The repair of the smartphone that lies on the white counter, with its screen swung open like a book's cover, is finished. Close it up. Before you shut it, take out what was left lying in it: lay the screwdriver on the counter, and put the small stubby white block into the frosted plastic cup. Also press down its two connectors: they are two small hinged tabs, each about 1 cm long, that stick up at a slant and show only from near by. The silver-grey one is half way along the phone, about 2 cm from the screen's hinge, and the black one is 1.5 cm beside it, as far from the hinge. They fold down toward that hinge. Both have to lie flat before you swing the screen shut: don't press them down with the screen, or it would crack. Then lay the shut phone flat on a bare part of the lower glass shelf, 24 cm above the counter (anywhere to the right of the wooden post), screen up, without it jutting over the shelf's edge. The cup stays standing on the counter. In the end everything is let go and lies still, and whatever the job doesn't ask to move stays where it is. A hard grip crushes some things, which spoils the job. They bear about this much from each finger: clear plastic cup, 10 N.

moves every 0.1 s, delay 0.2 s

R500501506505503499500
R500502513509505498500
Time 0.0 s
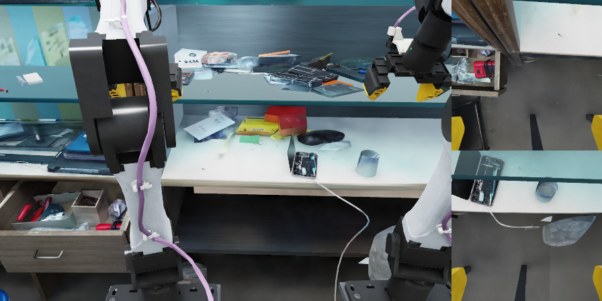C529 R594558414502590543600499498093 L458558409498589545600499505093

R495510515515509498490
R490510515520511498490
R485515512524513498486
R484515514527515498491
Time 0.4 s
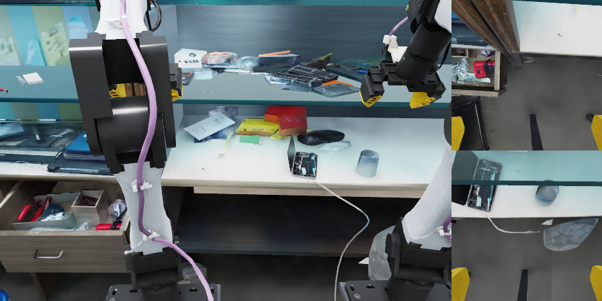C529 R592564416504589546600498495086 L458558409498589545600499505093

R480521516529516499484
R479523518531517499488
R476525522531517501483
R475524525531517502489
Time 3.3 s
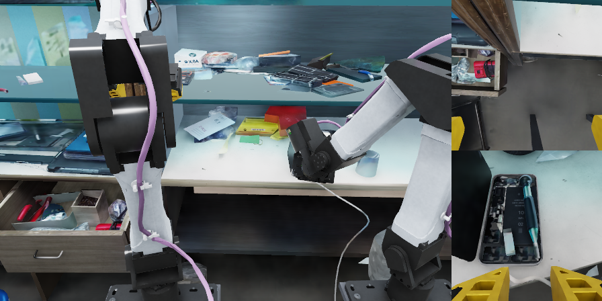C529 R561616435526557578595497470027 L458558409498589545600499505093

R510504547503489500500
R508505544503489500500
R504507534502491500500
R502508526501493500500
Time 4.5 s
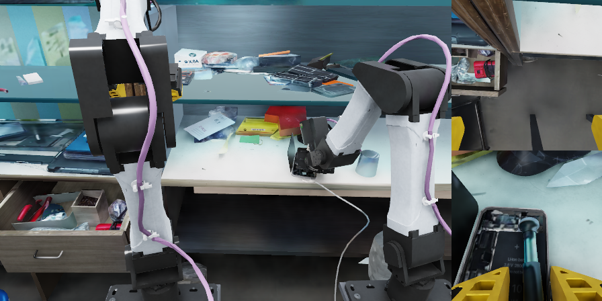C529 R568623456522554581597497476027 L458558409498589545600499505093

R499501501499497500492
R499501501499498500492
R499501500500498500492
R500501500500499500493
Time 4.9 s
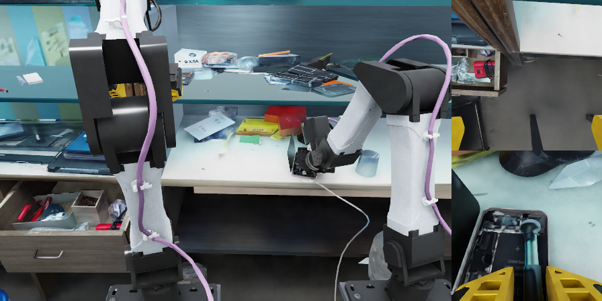C529 R568623457520555581597497478020 L458558409498589545600499505093

R500501500500500500494
R500501499500500500494
R501501499500500500495
R500501499500500500506
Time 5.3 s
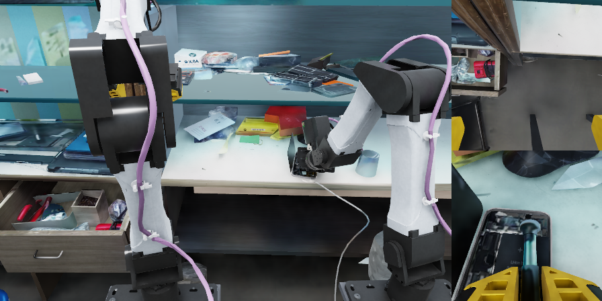C529 R568623457519555582598497480013 L458558409498589545600499505093

hold
hold
hold
hold
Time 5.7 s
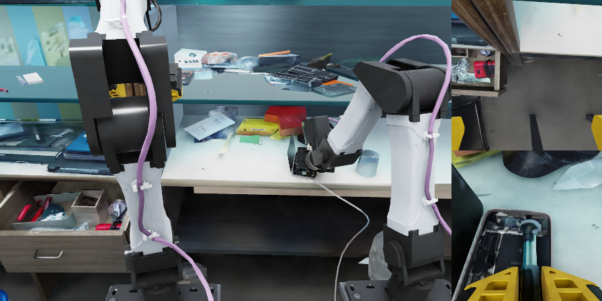C529 R568623457518555582598497480013 L458558409498589545600499505093

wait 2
R501501499
R501501499
hold
R501501499
R501501499
R501501499
hold
R500495497498499500500
R499488496497498499500
R510483498498497500500
R521477499500496500500
R536477501503497501500
R542481500504498500500
R533492499504498500500
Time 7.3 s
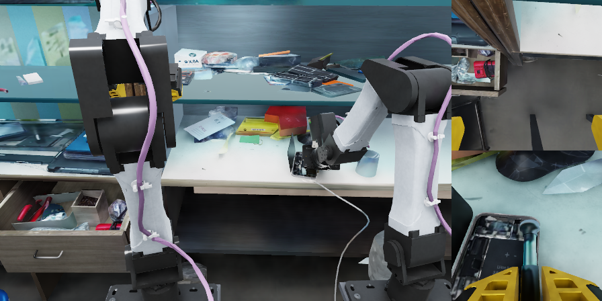C529 R573621457518556581598497480013 L458558409498589545600499505093

R521497502505498501500
R506502502504497501500
R499510501501498501500
R495511500
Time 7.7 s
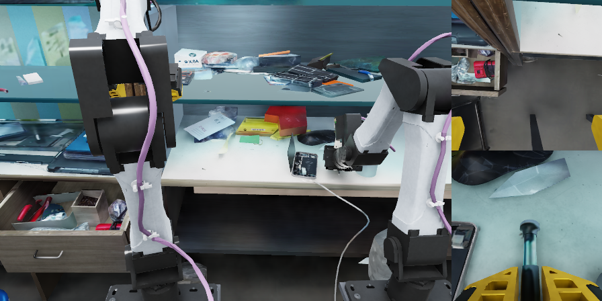C529 R587621456521555581597497476013 L458558409498589545600499505093

R496507499
R496499501
R496499501
R496499501501498501514
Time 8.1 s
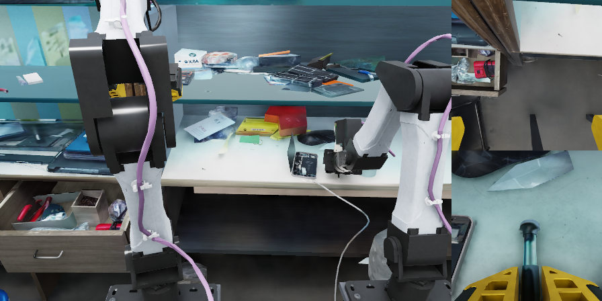C529 R586624456521556581597497477013 L458558409498589545600499505093

R496499501501498500512
R497500500501499500507
R498501500
hold
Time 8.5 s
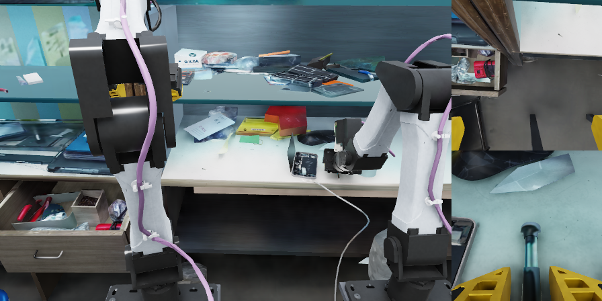C529 R586624456520555581597497478025 L458558409498589545600499505093

hold
hold
hold
hold
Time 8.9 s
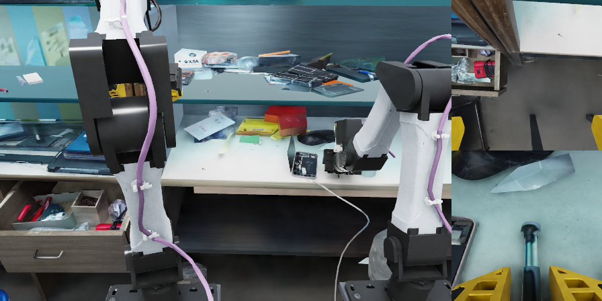C529 R586624456520555581597497478025 L458558409498589545600499505093

hold
R501493495498501500500
R501487491497501500500
R493475488501502500500
R485462487507502500500
R468464485512501500500
R459473484514501500500
R454483482513501500500
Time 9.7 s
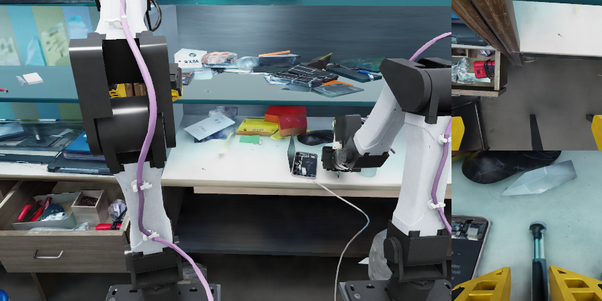C529 R584620454519554582598497479025 L458558409498589545600499505093

R454483484514501501500
R465487489513502502500
R475495492510502502500
R491505496506504501500
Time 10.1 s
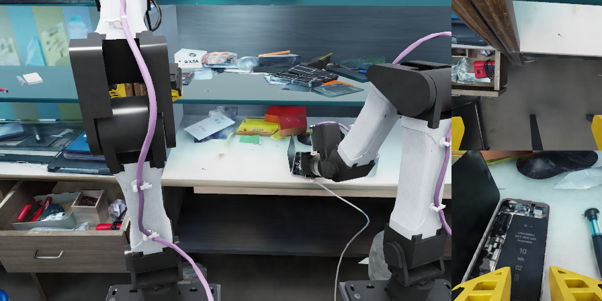C529 R564618446511546588599497489025 L458558409498589545600499505093

R500509498503504501500
R504508499502504501500
R505508499501504501500
R505504499501504501500
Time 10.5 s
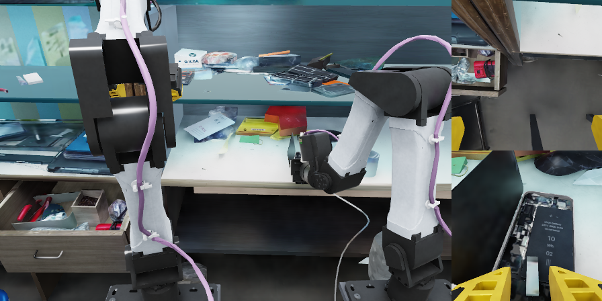C529 R558621444510543590600497491025 L458558409498589545600499505093

R504501500501504501500
R504499500501504501500
R504499500501504501500
R504498500501504501500
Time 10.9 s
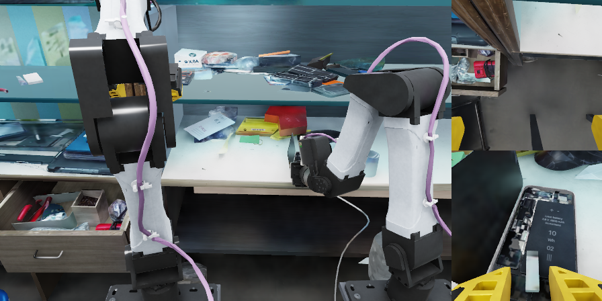C529 R558623444510543590600497491025 L458558409498589545600499505093

R505499499501504501500
R504499499501504500500
R503499499
hold
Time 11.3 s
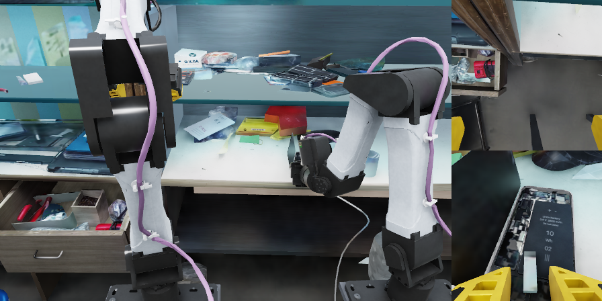C529 R559623444511543590599498489025 L458558409498589545600499505093

hold
hold
hold
hold
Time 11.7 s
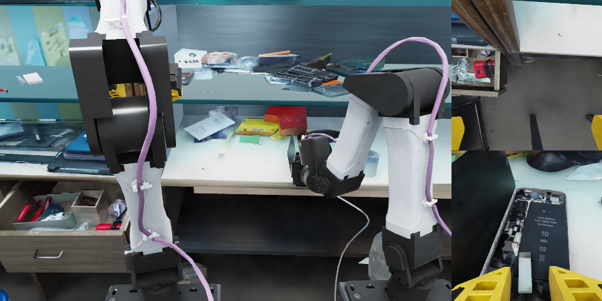C529 R560623444514542590599498486025 L458558409498589545600499505093

R499500500500499500495
R499500500500499500495
R499500500499499500492
R499500500499499500492
R499500500499499500492
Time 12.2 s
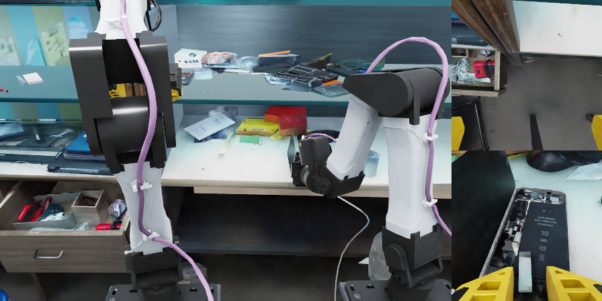C529 R560623444514542590599498486020 L458558409498589545600499505093

R499500500499499500494
R499500500499499500495
R499500501499499500495
R499500501500499500495
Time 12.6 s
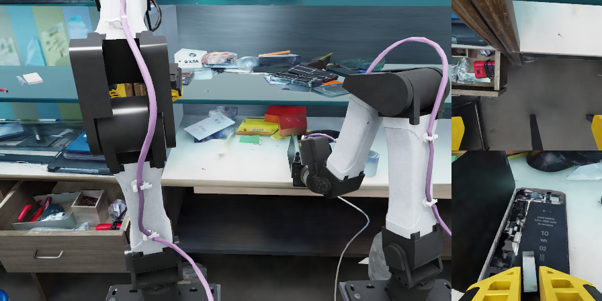C529 R560623444514542590599498486009 L458558409498589545600499505093

R499500500500499500495
R499500500500499500495
R500498497496499499506
R501495494493499497500
R507481492494498497500
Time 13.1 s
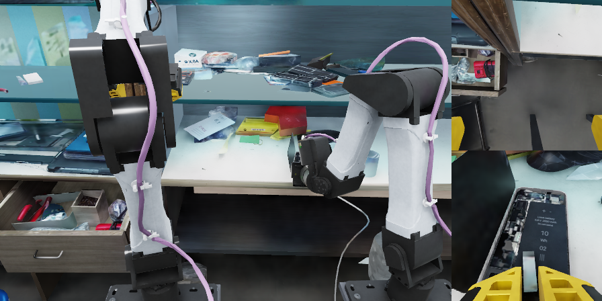C529 R560623444513542590599498486008 L458558409498589545600499505093

R511467491496498498500
R528458487501497500500
R546460480502498500500
R561470478503499499500
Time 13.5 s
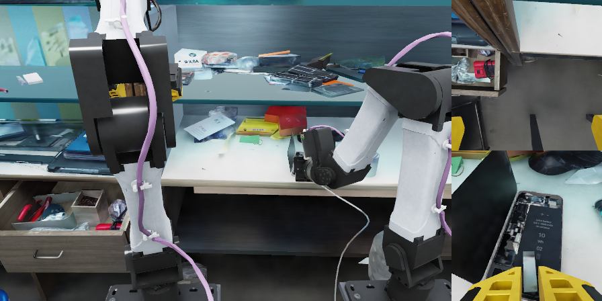C529 R561615442511545589599497489008 L458558409498589545600499505093

R562477480503498498500
R560486488504498498500
R559492494504498498500
R548500497502500498500
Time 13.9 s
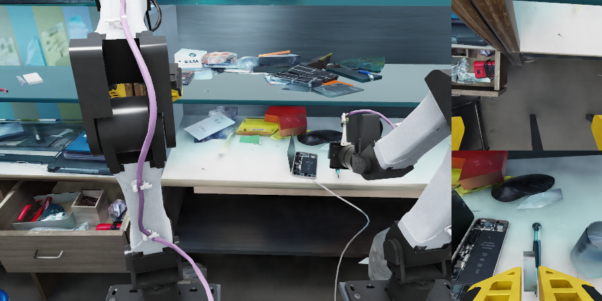C529 R580604437516540590599499483008 L458558409498589545600499505093

R539500499502502499500
R518499501
R505497503503498499500
R500494504504497498500
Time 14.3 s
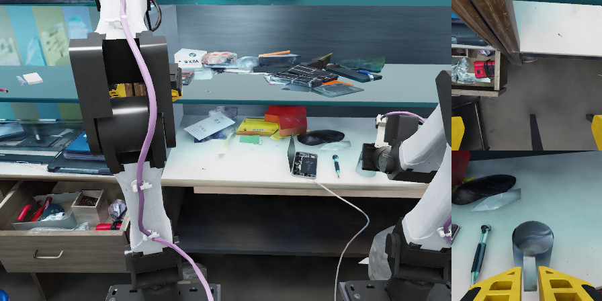C529 R602605433523541588597499475008 L458558409498589545600499505093

R500493504504498498500
R501493504504499498500
R502494503504499498500
R502495503503499498500
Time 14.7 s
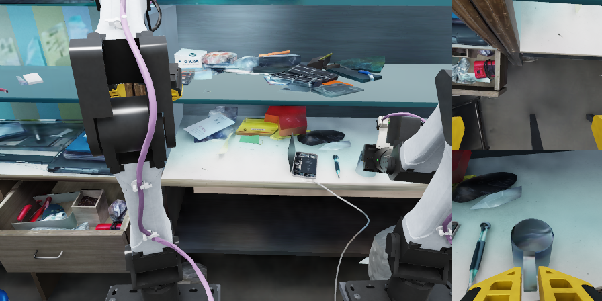C529 R602605434521541589597500477008 L458558409498589545600499505093

R501497501
hold
hold
hold
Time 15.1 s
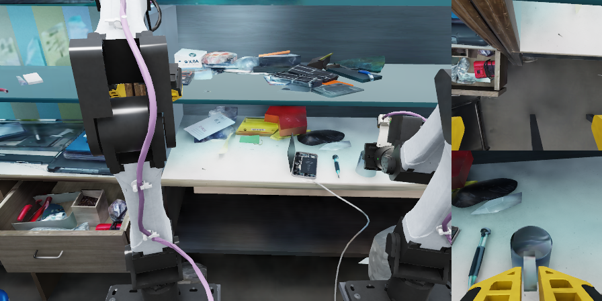C529 R602603435521538590598499478008 L458558409498589545600499505093

hold
hold
R501504505498501501500
R503507510497501501500
R505509517495500501500
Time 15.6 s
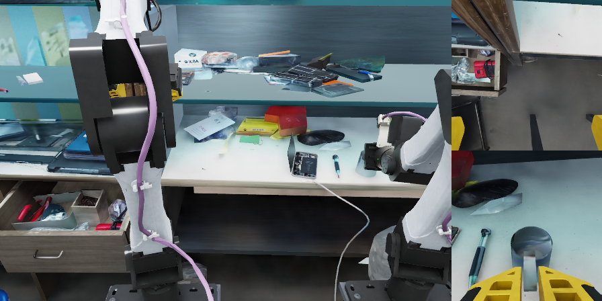C529 R602604434521538590598498478008 L458558409498589545600499505093

R506503524496500501500
R507497529497500501500
R507501527496500501500
R506504523495501501500
